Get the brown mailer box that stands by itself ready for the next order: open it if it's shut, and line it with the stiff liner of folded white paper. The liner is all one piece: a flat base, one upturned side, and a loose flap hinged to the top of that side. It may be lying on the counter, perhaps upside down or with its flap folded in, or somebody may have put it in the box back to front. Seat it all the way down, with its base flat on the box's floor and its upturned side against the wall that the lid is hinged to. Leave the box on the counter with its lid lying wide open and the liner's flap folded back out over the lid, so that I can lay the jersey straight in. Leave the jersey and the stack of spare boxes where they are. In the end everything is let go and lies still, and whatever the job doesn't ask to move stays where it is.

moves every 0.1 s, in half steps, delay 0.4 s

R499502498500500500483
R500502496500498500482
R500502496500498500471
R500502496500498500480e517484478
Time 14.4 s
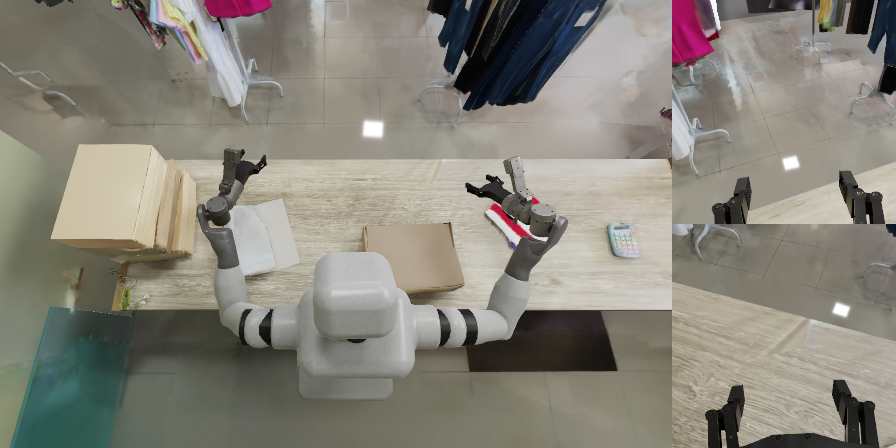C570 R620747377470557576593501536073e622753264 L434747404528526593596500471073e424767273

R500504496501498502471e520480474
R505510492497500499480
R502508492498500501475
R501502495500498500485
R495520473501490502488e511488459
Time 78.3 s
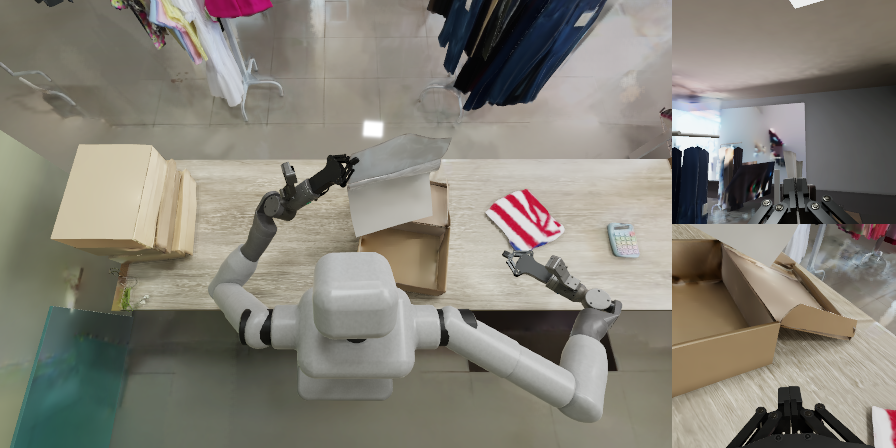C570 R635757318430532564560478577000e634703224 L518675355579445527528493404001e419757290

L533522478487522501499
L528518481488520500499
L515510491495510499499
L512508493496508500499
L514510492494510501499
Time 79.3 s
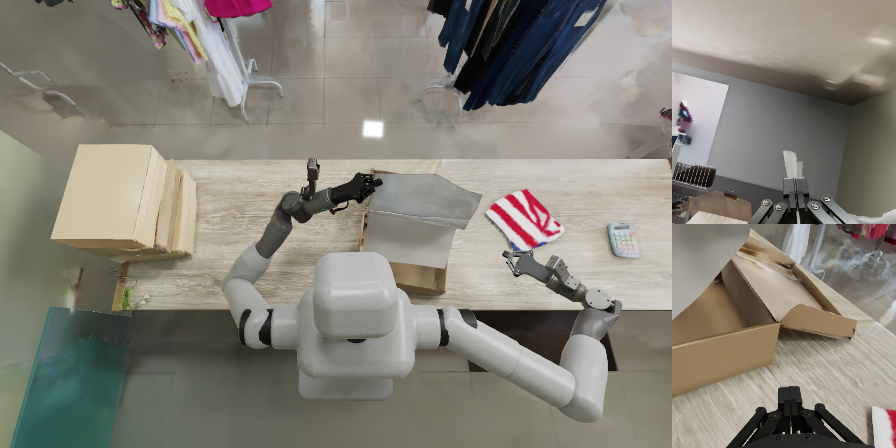C570 R635757318430532564560478577000e634703224 L533683344585447507490471405001e426760293

L509508495496506500499
L504504500
hold
hold
hold
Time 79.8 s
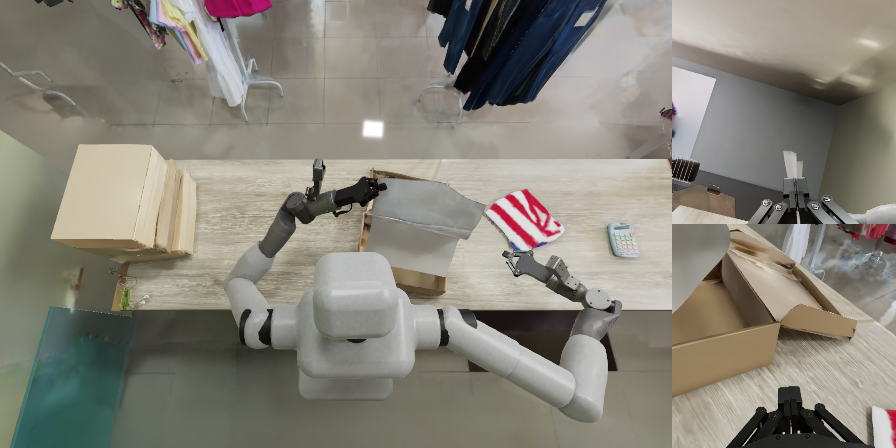C570 R635757318430532564560478577000e634703224 L536685342585447503484468407001e428761294

hold
hold
hold
hold
hold
L492530502
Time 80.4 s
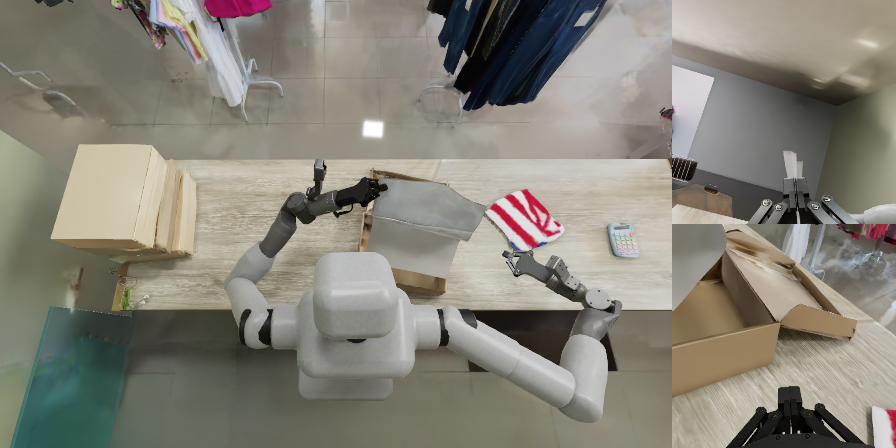C570 R635757318430532564560478577000e634703224 L536685342585447503483468407001e428761294

L486558504
L490576503
L496576500
L500556500
L497552490
L493560476
L498550480
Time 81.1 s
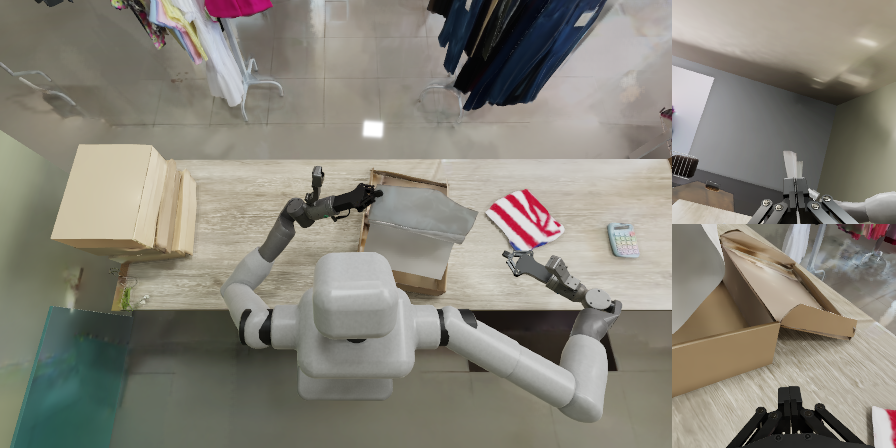C570 R635757318430532564560478577000e634703224 L534696342585447503483468407001e426763288

L499550482
L495560480
L496552486
L502538520492500502499e512510493
L508538549488500503499e526510513
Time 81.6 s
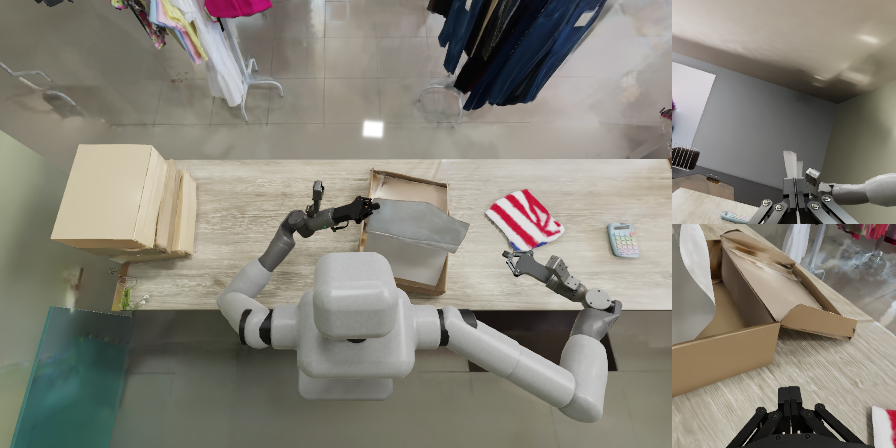C570 R635757318430532564560478577000e634703224 L534709338585447503483467407001e423765281

L508536542489500504499
L511536542490502506499
L513536553487502505499
L511532542490500503499
L510532541490500503499
